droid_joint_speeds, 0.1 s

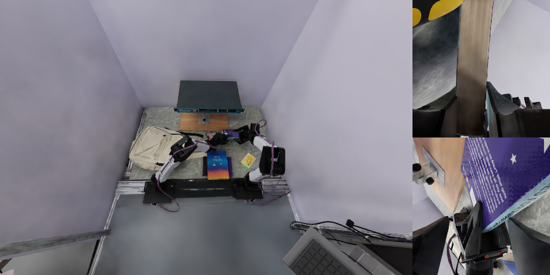R joints -6 87 45 -8 -23 68, 366 -246 99, 63 34 -70, -65 -27 -71, 70. L joints -54 136 83 27 -13 -115, 375 -208 60, 69 -59 -42, 51 -1 86, 23. Camera -180 12 975, 51 -3 -86, -2 -100 3

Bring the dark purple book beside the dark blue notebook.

[-0.01, -0.05, -0.06, -0.04, 0.01, 0.03, 0.20, 0.00, 0.00, 0.02, -0.04, -0.02, 0.00, 1.00]
